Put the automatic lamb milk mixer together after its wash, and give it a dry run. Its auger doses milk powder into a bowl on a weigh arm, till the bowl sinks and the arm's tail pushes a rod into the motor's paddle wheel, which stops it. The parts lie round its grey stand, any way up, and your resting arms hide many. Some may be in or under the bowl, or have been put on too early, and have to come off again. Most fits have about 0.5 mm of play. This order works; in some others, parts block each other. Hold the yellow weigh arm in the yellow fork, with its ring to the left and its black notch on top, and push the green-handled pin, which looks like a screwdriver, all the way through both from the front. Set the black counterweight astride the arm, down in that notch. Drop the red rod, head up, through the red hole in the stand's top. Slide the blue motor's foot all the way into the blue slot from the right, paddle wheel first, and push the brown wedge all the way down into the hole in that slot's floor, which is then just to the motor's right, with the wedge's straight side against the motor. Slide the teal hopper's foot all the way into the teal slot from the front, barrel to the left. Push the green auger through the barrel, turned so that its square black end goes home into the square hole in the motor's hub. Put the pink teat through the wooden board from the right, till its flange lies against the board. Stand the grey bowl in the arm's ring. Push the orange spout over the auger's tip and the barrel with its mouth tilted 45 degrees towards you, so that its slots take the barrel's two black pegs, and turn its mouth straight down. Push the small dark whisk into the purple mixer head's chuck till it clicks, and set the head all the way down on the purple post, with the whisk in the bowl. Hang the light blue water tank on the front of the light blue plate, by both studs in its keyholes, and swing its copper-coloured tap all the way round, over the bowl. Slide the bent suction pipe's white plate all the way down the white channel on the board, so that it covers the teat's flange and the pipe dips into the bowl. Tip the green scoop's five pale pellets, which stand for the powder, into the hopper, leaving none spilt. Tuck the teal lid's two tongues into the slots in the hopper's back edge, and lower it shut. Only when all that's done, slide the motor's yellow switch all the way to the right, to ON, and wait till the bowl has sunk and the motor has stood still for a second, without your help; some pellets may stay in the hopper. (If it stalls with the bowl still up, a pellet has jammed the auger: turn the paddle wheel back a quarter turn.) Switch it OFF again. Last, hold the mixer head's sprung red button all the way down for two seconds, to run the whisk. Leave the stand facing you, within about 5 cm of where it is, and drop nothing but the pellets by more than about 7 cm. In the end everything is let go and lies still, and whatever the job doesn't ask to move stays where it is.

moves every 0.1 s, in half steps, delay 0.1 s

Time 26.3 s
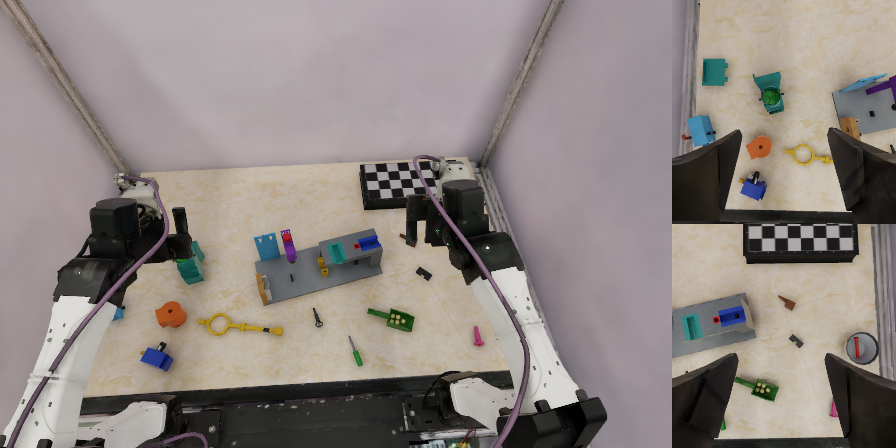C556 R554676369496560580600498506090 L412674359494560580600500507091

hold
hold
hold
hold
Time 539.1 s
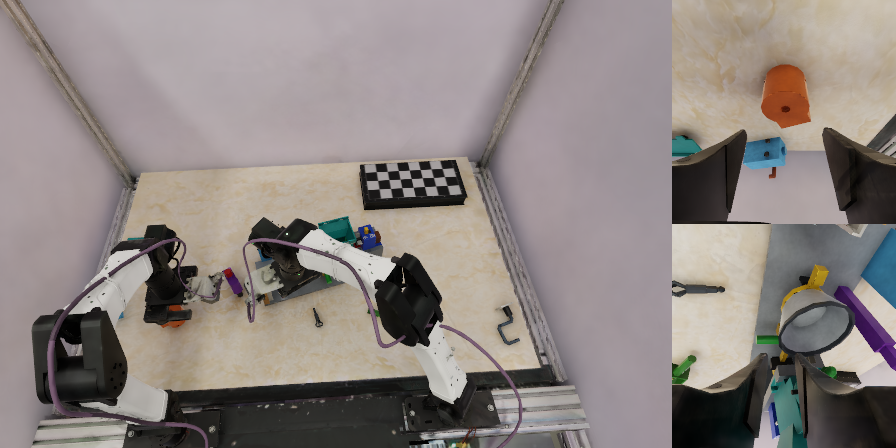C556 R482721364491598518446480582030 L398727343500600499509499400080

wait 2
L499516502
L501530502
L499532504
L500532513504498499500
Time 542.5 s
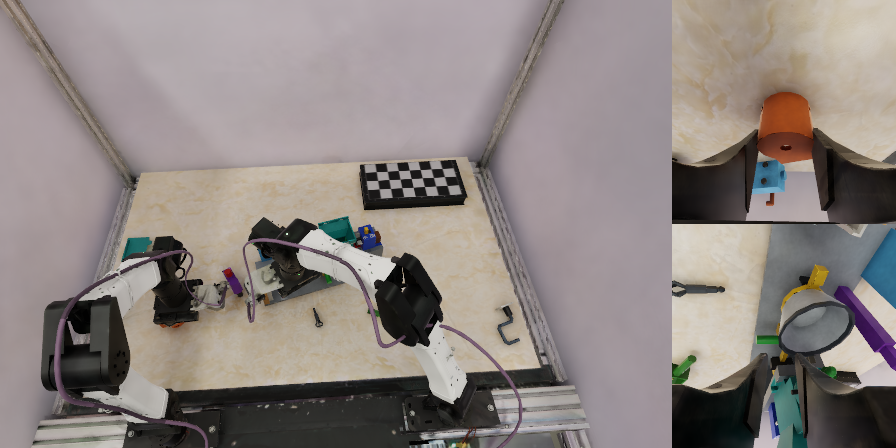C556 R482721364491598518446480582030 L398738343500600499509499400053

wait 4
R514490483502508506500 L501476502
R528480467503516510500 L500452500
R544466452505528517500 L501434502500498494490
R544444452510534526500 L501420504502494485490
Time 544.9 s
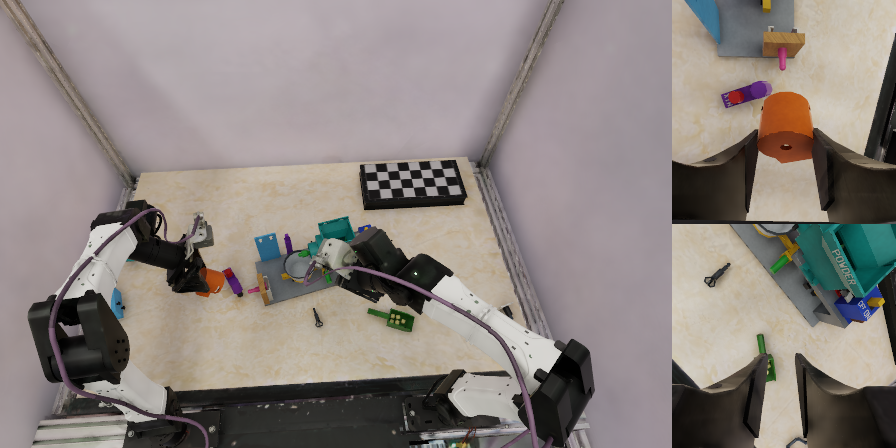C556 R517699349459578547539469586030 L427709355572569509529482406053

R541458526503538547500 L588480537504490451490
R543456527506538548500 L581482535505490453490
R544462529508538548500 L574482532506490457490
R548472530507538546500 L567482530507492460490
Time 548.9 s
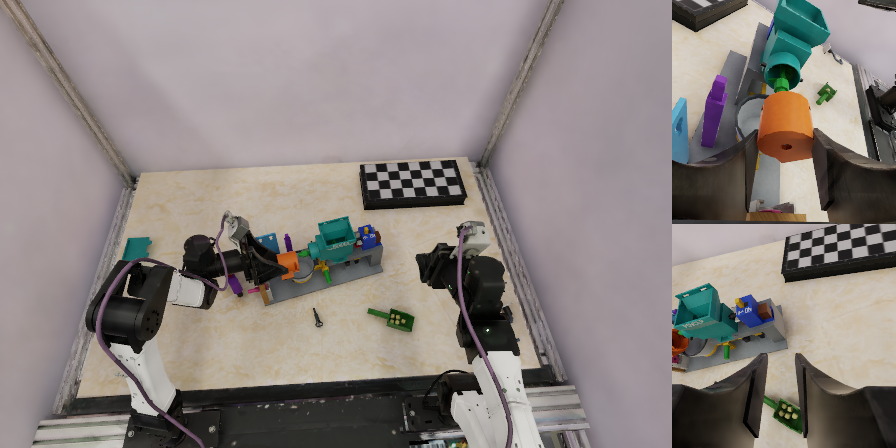C556 R552692360474529592594529517030 L469715369596502528526455415053

L524474526518494497490
L524474526518496497490
L524474526518496497490
L517474524518496497490
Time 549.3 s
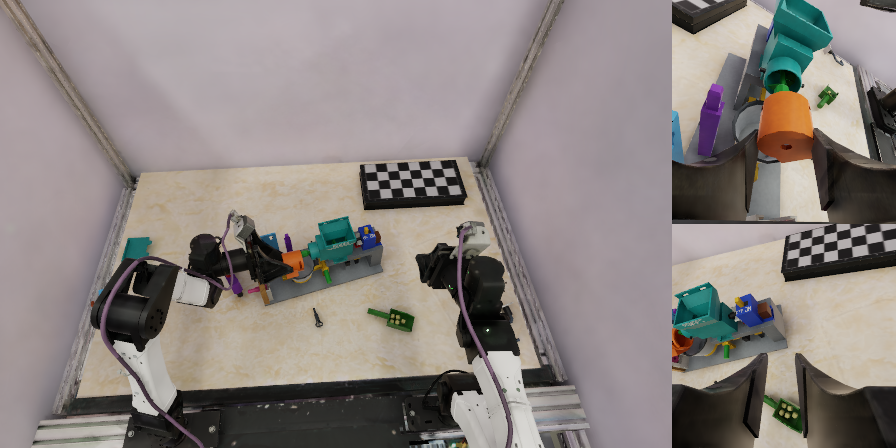C556 R552692360474529592594529517030 L471716370596502528526456414053

L517476522518494497490
L519476522518496497490
L519474522518496497490
L516472518518496497490
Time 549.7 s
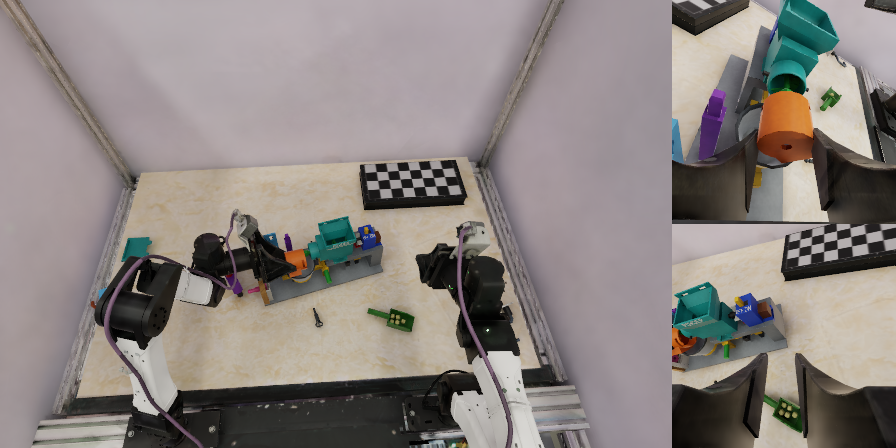C556 R552692360474529592594529517030 L473716371596502529527456415053

L511472516518496497490
L508472514518496497490
L508472514518496497490
L508472514518496497490
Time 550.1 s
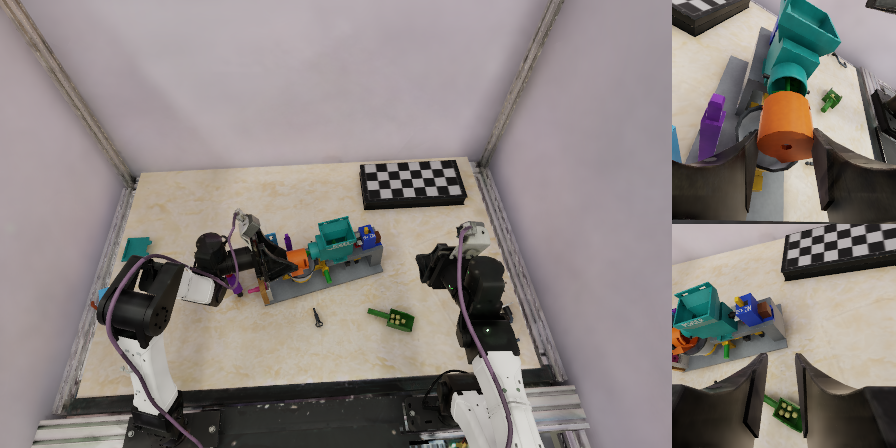C556 R552692360474529592594529517030 L474716372596502529527456414053

L506474513516498497490
L503478512514498498490
L501482510510498499490
L499490504506498500490
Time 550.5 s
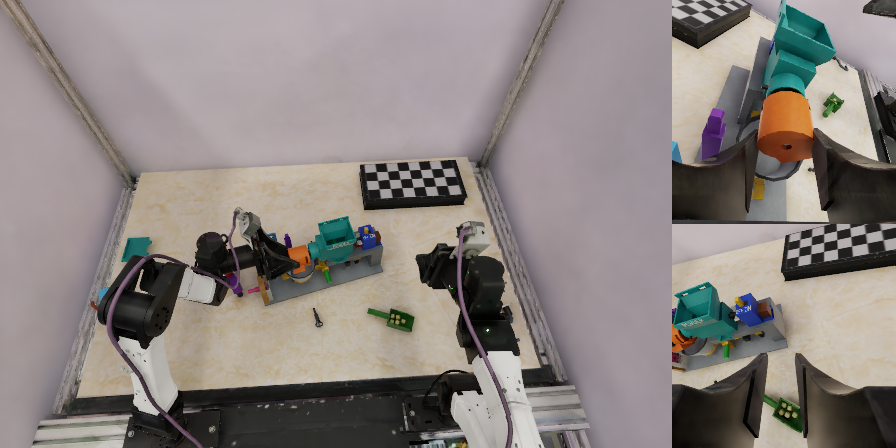C556 R552692360474529592594529517030 L475714373595500530527460412053

L498496501
hold
hold
hold
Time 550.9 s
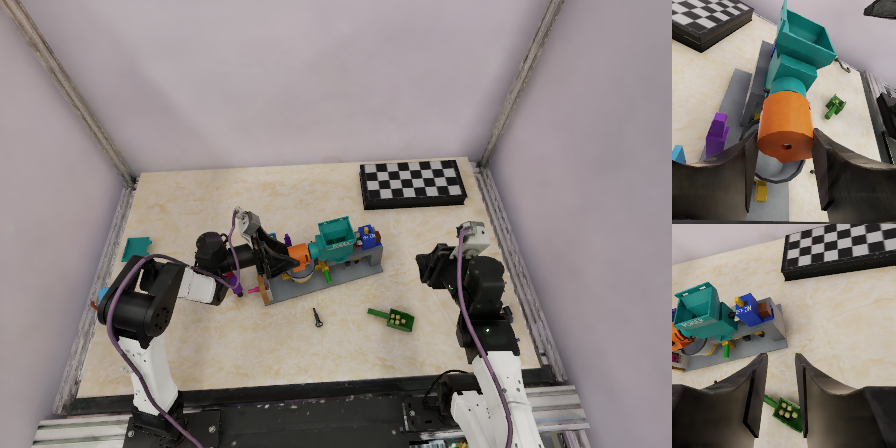C556 R552692360474529592594529517030 L475714373595499531528461412053

hold
hold
hold
hold
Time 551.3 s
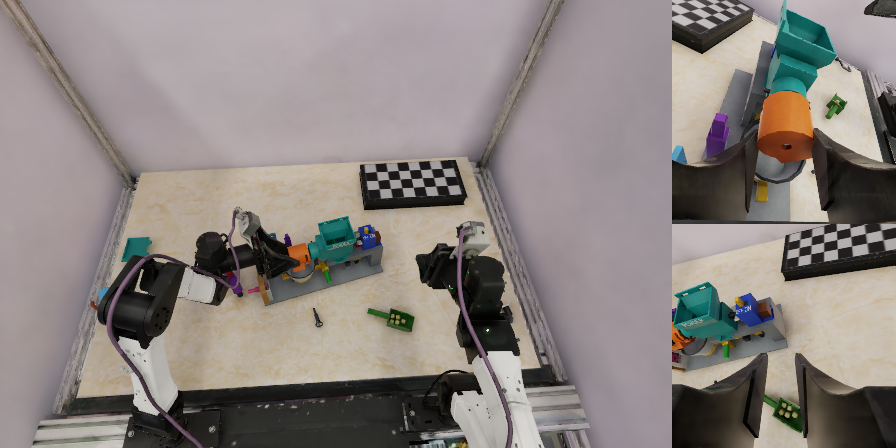C556 R552692360474529592594529517030 L475713374595499531528462412053

hold
hold
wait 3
L499504498
L499504498
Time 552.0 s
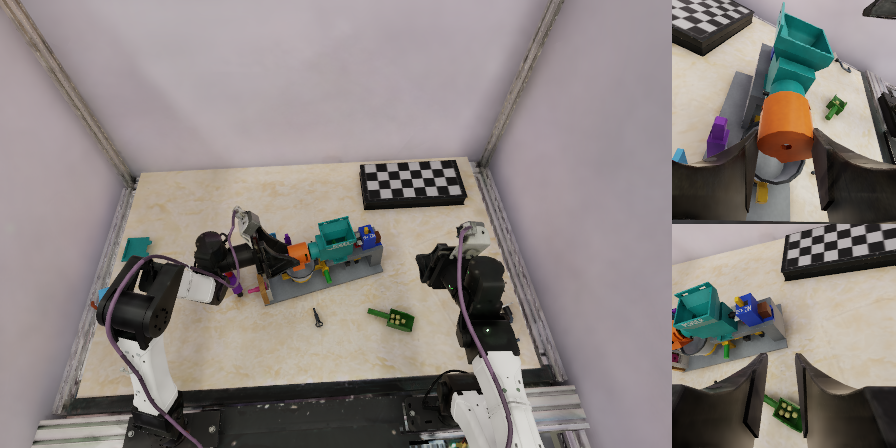C556 R552692360474529592594529517030 L475713374595499531528463411053

L499504498
L499504498
hold
hold
L501502498
L501500498498502499490
L503500497
L506500498
L504500499
L504500499
L504500499
L504500499
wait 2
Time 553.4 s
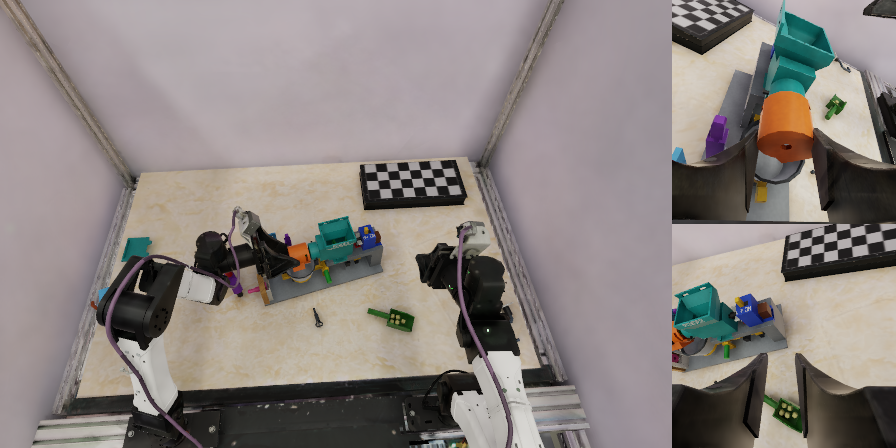C556 R552692360474529592594529517030 L475713373595499531528462412053

hold
L502500501
L503500503
L505500503
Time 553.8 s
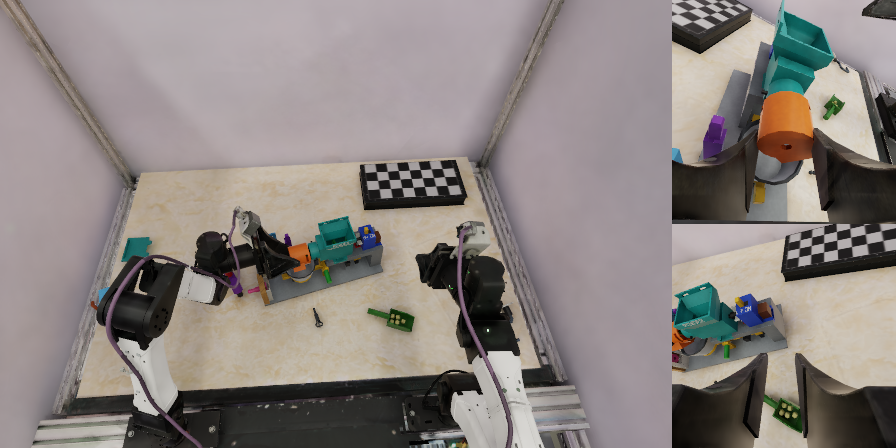C556 R552692360474529592594529517030 L475713373595499530528461412053

L506500505
L506500505
L504500507
L505500509
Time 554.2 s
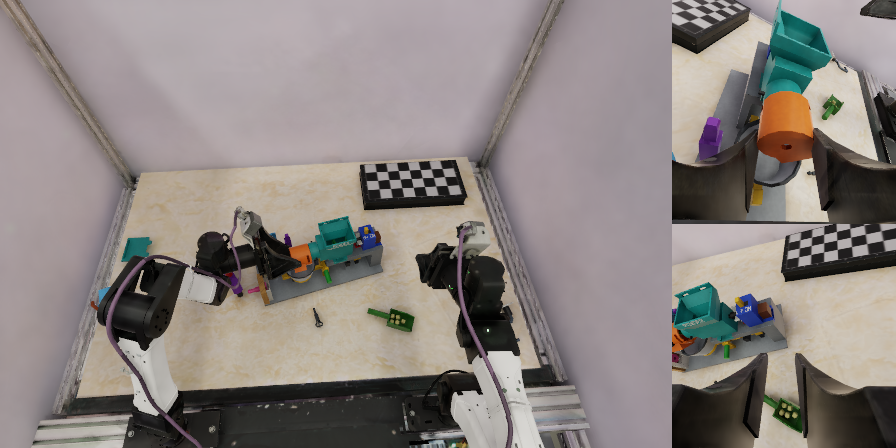C556 R552692360474529592594529517030 L476713373596499530527461412053

L505500509
L505500509
L505500511
L507500510
L508500512
L510500514
L514500513
L500500500500500500490
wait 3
L497500503
L493500504
L492500507500498500490
L492500509502496499490
L491500511
L491500513
L491500511
L491500511
L491500511
L493500510
L496500509
L500500508
L504500507
L502500508
L503500510
L505500511
L505500511
L508500512
L508500512
L508500512
L508500512
L506500513
L505500511
L505500511
L505500511
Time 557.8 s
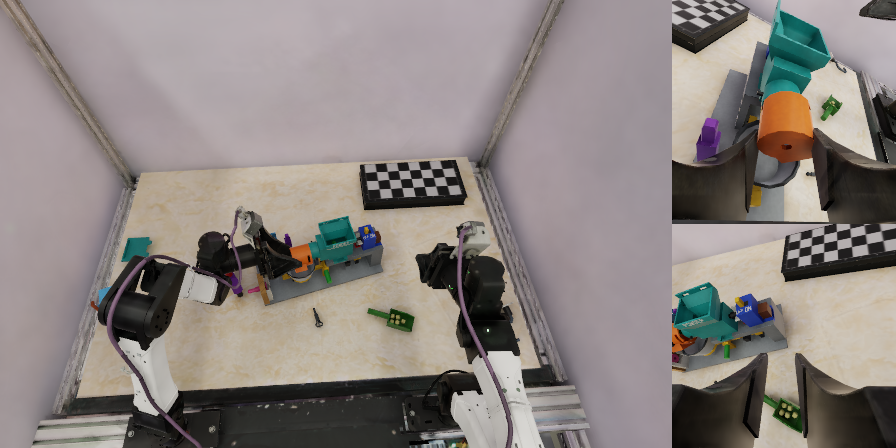C556 R552692360474529592594529517030 L476713373596499529527460412053

L505500511
L503500512
L500500513
L499500511
L497500511
L495500510
L493500510
L490500509
L488500508
L491500505
L497500503
L497500503
L497500503
L495500506
L493500506
L495500504
L497500503
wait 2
L501502502
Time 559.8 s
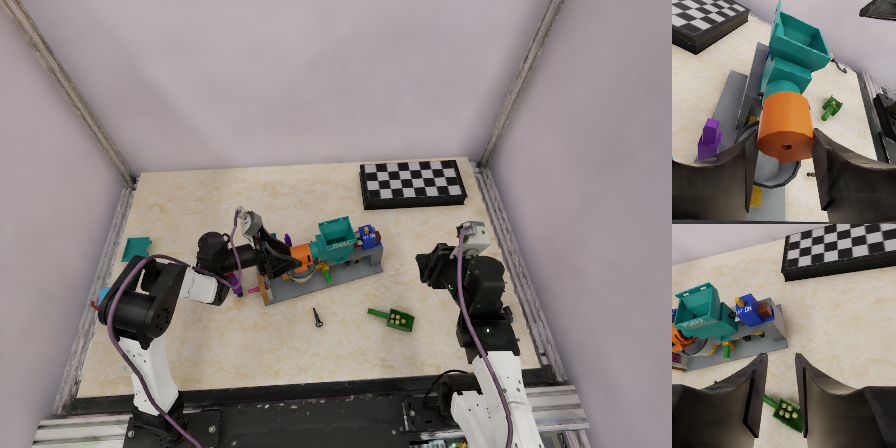C556 R552692360474529592594529517030 L476713373596499529527461412053

L502502501
L502502501
L505502503
L505502503
L507502502
L507502504
L508502506
L506502507
L509502508
L500500500500500500490
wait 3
L500500500
L498502501
L494502502
L496502499501500502490
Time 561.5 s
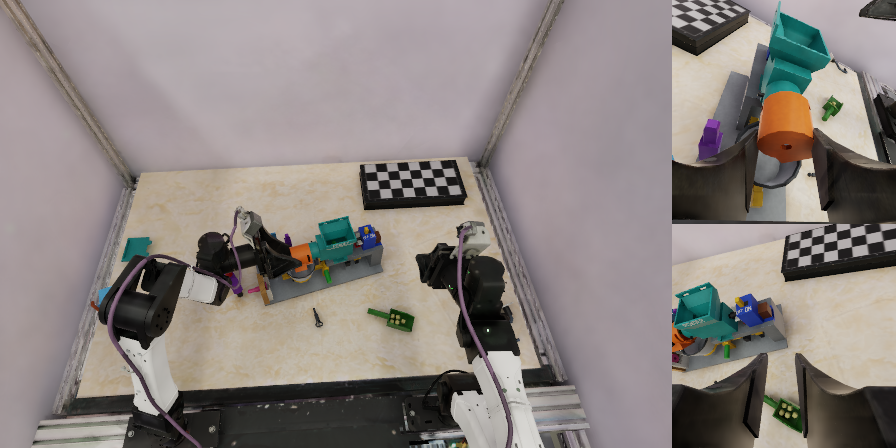C556 R552692360474529592594529517030 L476713373596498529527461412053

L496502499
L495504497
L499504496
L503504497
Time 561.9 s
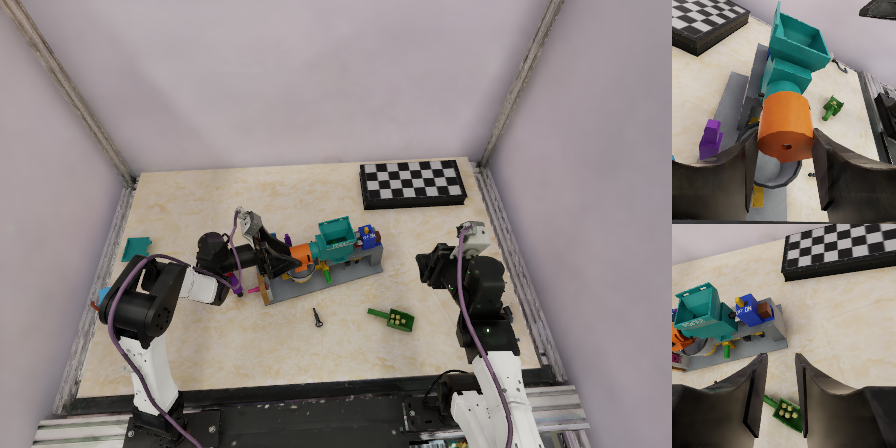C556 R552692360474529592594529517030 L476713373596498530527462411053

L501504498
L501504498
hold
L501504498
L501504498
L501504496
L499504496
L499502498
L499502496
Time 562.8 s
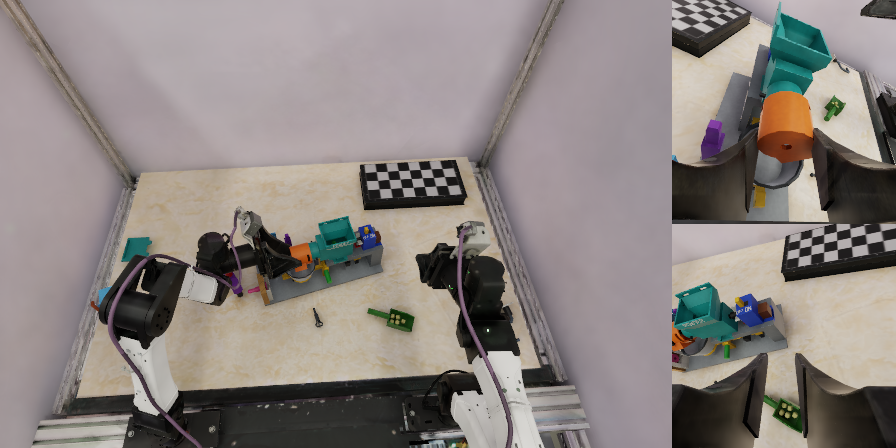C556 R552692360474529592594529517030 L476713373595498530527463411053

L499502496
hold
hold
hold
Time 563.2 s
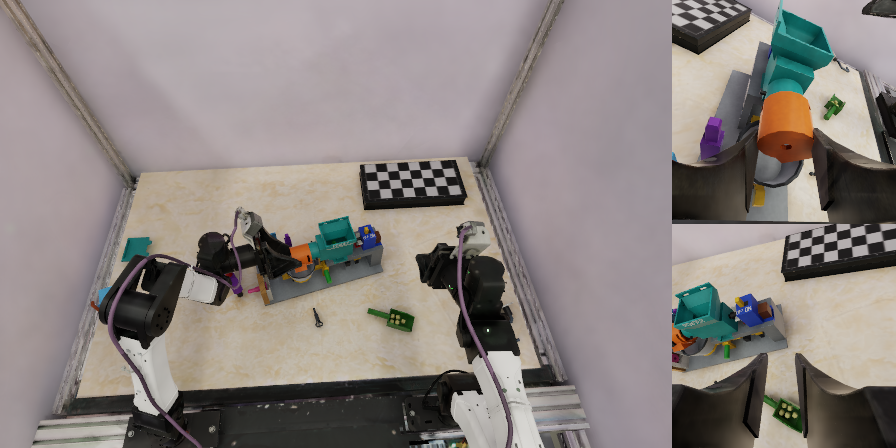C556 R552692360474529592594529517030 L476713373595499530527462412053

hold
L501496498
L501496498
hold
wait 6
